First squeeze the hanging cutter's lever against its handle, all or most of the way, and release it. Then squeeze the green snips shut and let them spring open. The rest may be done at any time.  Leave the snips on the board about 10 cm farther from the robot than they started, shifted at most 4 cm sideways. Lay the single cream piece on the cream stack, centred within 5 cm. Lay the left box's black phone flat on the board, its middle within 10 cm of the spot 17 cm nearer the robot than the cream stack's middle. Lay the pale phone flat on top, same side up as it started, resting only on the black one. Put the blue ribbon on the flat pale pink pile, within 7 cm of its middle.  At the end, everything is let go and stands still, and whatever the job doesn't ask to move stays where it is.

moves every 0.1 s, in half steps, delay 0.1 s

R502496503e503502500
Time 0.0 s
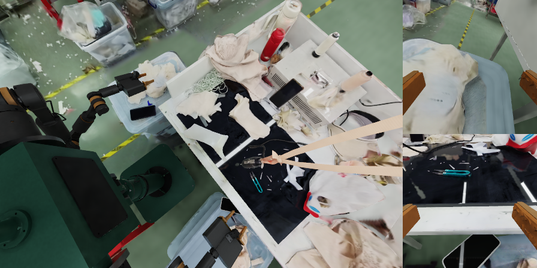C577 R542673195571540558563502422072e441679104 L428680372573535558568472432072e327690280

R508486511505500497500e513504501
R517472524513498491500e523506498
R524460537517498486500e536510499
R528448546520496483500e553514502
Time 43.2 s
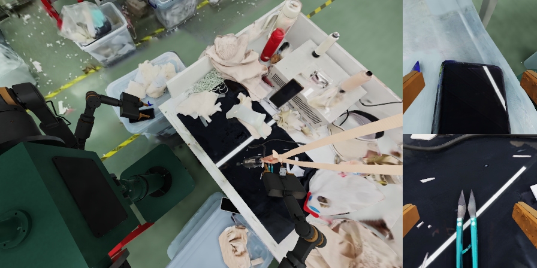C577 R588681252507571570600500490073e545644135 L418715336569572503520484403073e342686264

L499520498
L498516501
L498512501
L499508498
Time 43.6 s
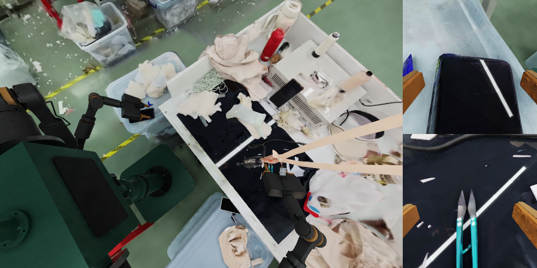C577 R588681252507571570600500490073e545644135 L417718336569572502520484403073e341685263

L500506497
L501504494
L501502492
L503500493501502502500
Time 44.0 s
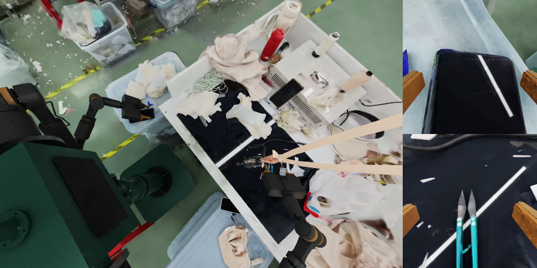C577 R588681252507571570600500490073e545644135 L417720335569573502520484403073e341685262

L501500494504502502500
L501502494507500503500
L501504494508500501500
L499504496508500501500
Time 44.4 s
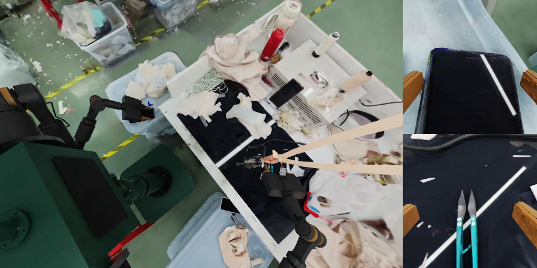C577 R588681252507571570600500490073e545644135 L418720334568573505519489403073e342684259

L499504496508500501500
L502504496508500501500
L500506497507500503500
L500506497508500501500
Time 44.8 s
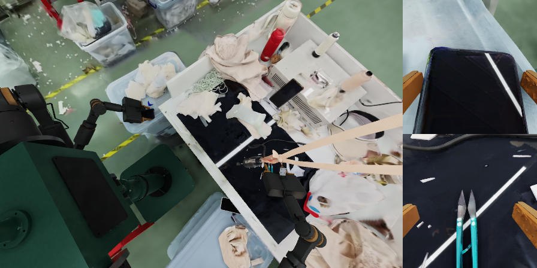C577 R588681252507571570600500490073e545644135 L418721333567574510520495402073e342682255

L500504497508500501500e509486474
L499502496503500500460
L499500498500500500460
L498502501500500500460
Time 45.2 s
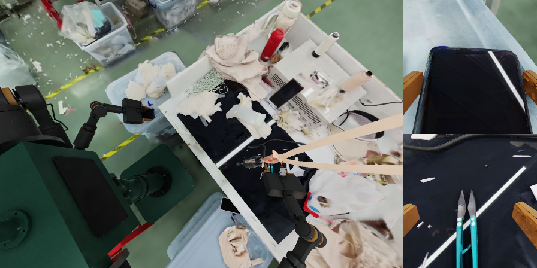C577 R588681252507571570600500490073e545644135 L418721333566574513519500402072e344680251

L500500500500500500460
L500500500500500500460
L500494500
L500488500
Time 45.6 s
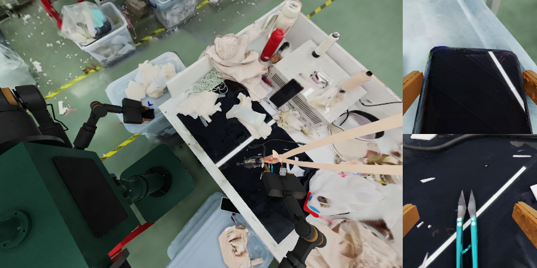C577 R588681252507571570600500490073e545644135 L418721333566574513520500402072e344680252

L498482497
L494478495
L489478491
L486480490
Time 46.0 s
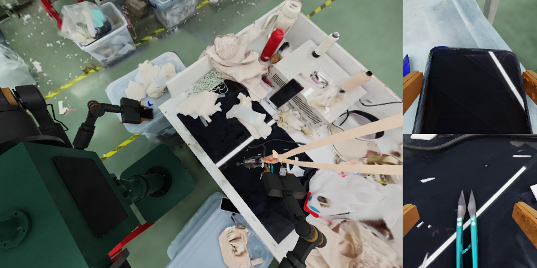C577 R588681252507571570600500490073e545644135 L416717332566574513520500402072e344679251

L491488494
hold
hold
hold
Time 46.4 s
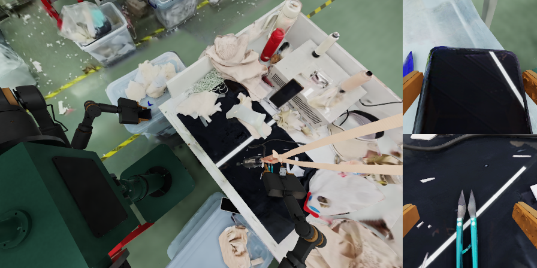C577 R588681252507571570600500490073e545644135 L415715331566574513520499402072e345679250

hold
L509500491498502501490e506500498
L529496472494508502490e521502502
L555490449487514502490e540506508
L574480431483520504490e556506514
L582464418483524507490e570506516
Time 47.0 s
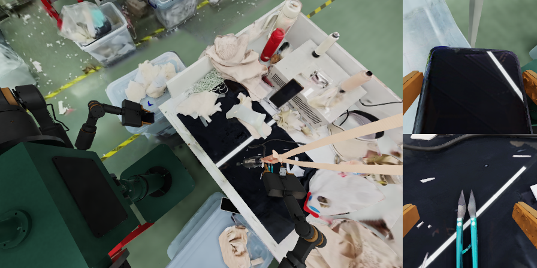C577 R588681252507571570600500490073e545644135 L424714320564577499510491401072e353679251

L578448413485526510490e579502518
L572434415491528511490e584496519
L557426425495524513490e583490517
L544422434498520511490e579486518
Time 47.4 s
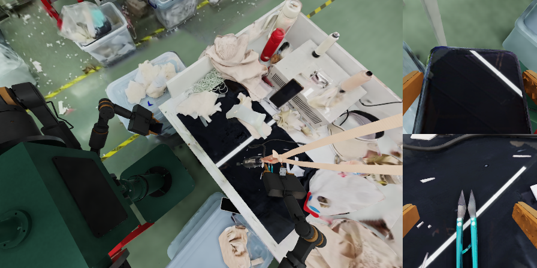C577 R588681252507571570600500490073e545644135 L439701302554582481492482402072e369678254

L529424448503516510490e569482515
L515432462505510511490e560482512
L509444471505508507490e546484509
L504468485502504503490e528490505
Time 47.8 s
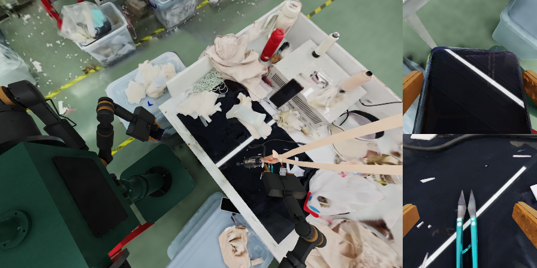C577 R588681252507571570600500490073e545644135 L442687292545587478484483403072e381676257

L502488496e511496502
hold
hold
hold
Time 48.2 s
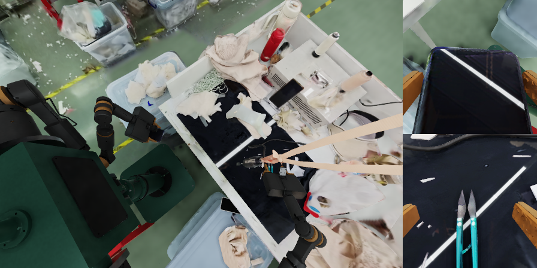C577 R588681252507571570600500490073e545644135 L443686291544587478483484403072e384675257

hold
L506500501e504500502
L518498502501496502490e509498506
L538494505506494501490e514498512
L556488507507492500490e520498518
L573486507507488500490e526496523
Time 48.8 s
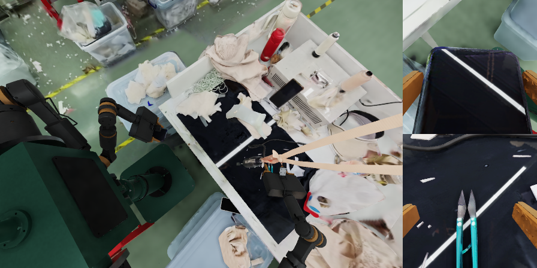C577 R588681252507571570600500490073e545644135 L450684292545588482488486402072e386674260

L587484505512486499490e531496527
L596482503512484499490e535494532
L604482502512484496490e540490536
L612484499514482495490e541488537
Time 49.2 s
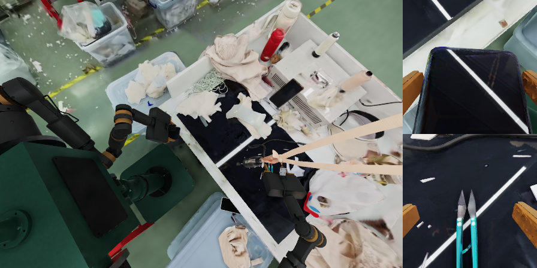C577 R588681252507571570600500490073e545644135 L472680293548588495501494400072e394673266

L614484495513480494490e545484539
L613488494510480493490e545480539
L613490494511480492490e548476540
L606496494509480491490e545474539
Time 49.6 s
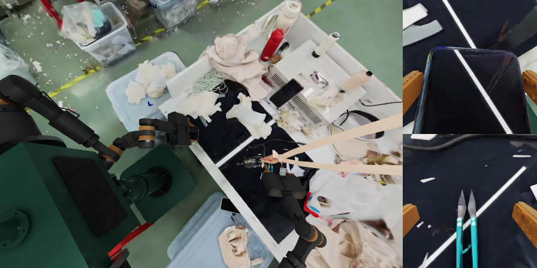C577 R588681252507571570600500490073e545644135 L496678291552585510517501401072e403669274

L603498496507480490490e543472540
L595504499507480490490e542470539
L586510503506482491490e540468536
L578512506503482490490e536468533
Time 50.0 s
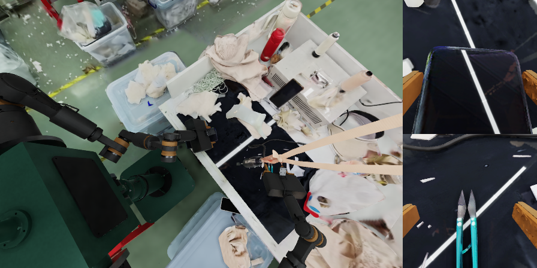C577 R588681252507571570600500490073e545644135 L515679290555581520530503405072e411664281

L567514511503482490490e534468530
L558516516503484490490e528470526
L547516518503486493490e525472524
L538514519501488494490e521474519
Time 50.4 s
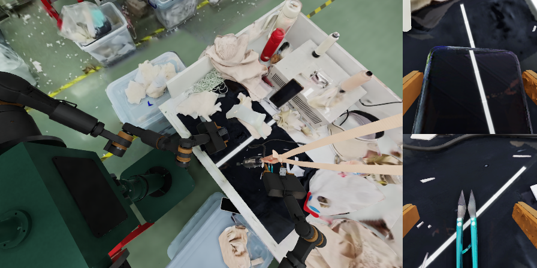C577 R588681252507571570600500490073e545644135 L530684293558576529544501410072e418657288

L530510518499492496490e516480516
L519508513500494497490e511484512
L511502509e506492505
L503502505e501496502
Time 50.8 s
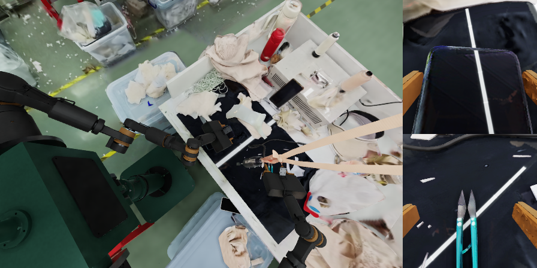C577 R588681252507571570600500490073e545644135 L535686296558575532549500413072e421653290

hold
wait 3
L500508500
L500518500
L500516500
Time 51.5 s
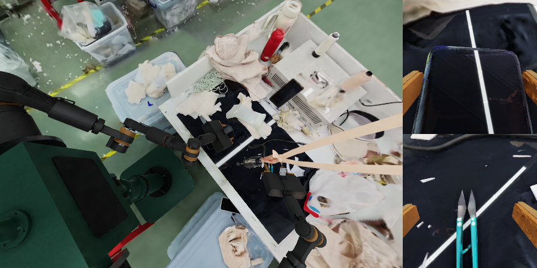C577 R588681252507571570600500490073e545644135 L536686296559574532549499413072e421653291

L500510500
L500508500
L500504500
L500502500500498500514
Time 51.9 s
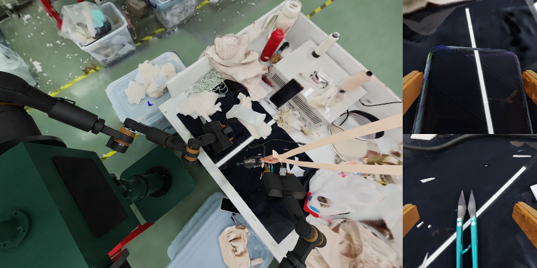C577 R588681252507571570600500490073e545644135 L536688296558575532549499413072e421654291

hold
hold
hold
hold
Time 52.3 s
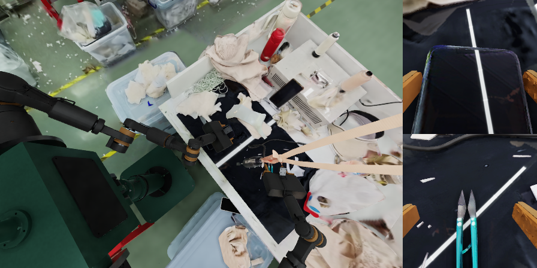C577 R588681252507571570600500490073e545644135 L536688296558574533550499413074e421653291

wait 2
L499496498
L500490500
L500484500
L500480500
